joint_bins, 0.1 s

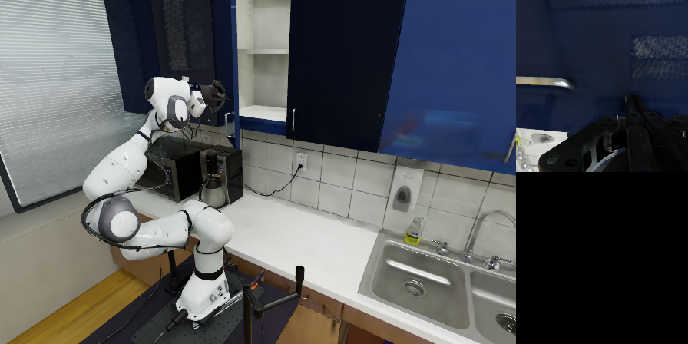R joints -12 -81 20 -141 1 140 107, 298 101 972, 96 -21 -18, 17 -5 98, 1. Camera -631 -622 1138, 78 49 -39, 53 -85 0

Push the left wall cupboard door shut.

130 141 121 130 127 137 121 0
